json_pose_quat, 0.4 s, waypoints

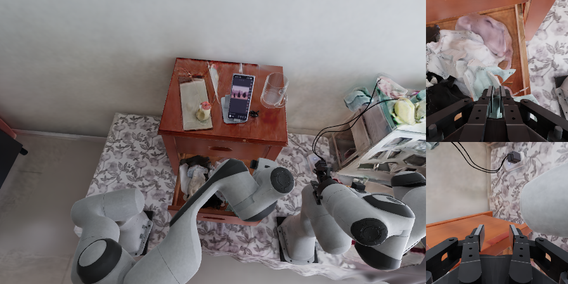R 115 -348 338, 66 -4 -75, -74 4 -67, 35. L 93 -123 239, 22 11 -97, -18 -97 -15, 9. Camera -192 24 1133, 48 0 -88, 4 -100 2
{"right": {"position": [0.115, -0.348, 0.338], "rotation": [0.243, -0.640, 0.680, -0.261], "gripper": 0.035}, "left": {"position": [0.093, -0.123, 0.239], "rotation": [0.066, -0.988, 0.096, -0.105], "gripper": 0.009}}

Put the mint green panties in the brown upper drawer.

{"left": {"position": [0.081, -0.120, 0.229], "rotation": [0.066, -0.987, 0.093, -0.110], "gripper": 0.000}}
